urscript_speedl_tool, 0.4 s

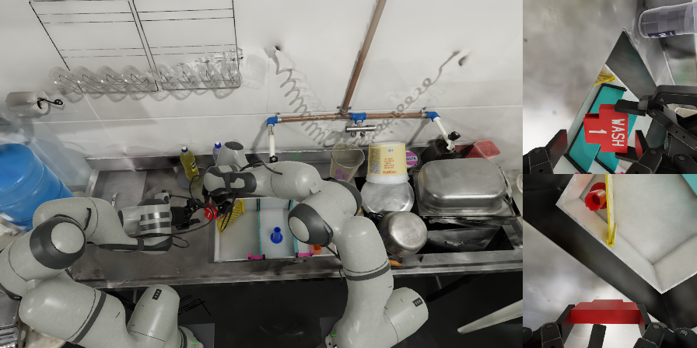R -208 1176 620, -30 92 -25, 73 5 -68, 73. L -247 1171 601, 64 64 42, 47 -76 45, 80. Camera 1250, 0 83 56, 100 0 0

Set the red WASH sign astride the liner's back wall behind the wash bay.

speedl(in_tool([0.060, -0.006, -0.010, 0.04, 0.23, -0.41]), a=5) # right
rq_move(159) # right
speedl(in_tool([0.030, -0.020, -0.119, 0.09, -0.09, 0.21]), a=5) # left
rq_move(24) # left
